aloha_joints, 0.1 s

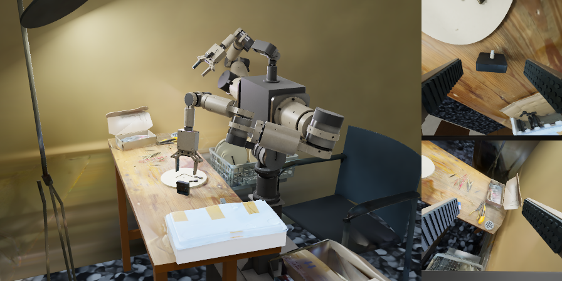R joints 122 25 -20 -118 -39 -114 -148, 178 -514 391, 76 4 -64, 34 -88 34, 76. L joints -17 119 9 -36 -103 95 70, 437 97 90, 12 11 -99, -72 69 -1, 75. Camera 901 1678 835, -32 -88 -34, -94 34 0
[-0.293, 2.072, 0.160, -0.633, -1.805, 1.650, 1.221, 0.99, 2.130, 0.439, -0.343, -2.064, -0.679, -1.983, -2.588, 1.00]

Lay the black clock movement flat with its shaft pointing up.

[-0.291, 2.077, 0.171, -0.612, -1.800, 1.654, 1.294, 1.00, 2.130, 0.439, -0.343, -2.064, -0.679, -1.983, -2.588, 1.00]
